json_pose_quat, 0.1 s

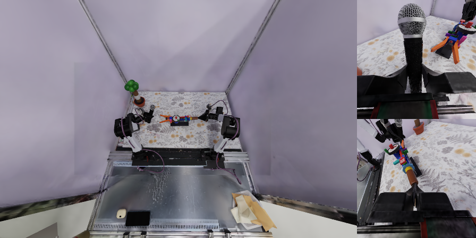R 349 -202 97, 26 95 -14, 88 -30 -38, 0. L 379 269 91, 64 -76 -6, -76 -65 6, 37. Camera -175 -4 972, 50 0 -87, 1 -100 0
{"right": {"position": [0.349, -0.202, 0.097], "rotation": [0.493, -0.678, -0.331, -0.434], "gripper": 0.000}, "left": {"position": [0.379, 0.269, 0.091], "rotation": [0.307, 0.667, -0.288, 0.615], "gripper": 0.037}}

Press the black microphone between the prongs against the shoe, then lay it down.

{"right": {"rotation": [0.493, -0.678, -0.330, -0.434]}, "left": {"position": [0.389, 0.257, 0.099], "rotation": [0.297, 0.651, -0.299, 0.631], "gripper": 0.000}}
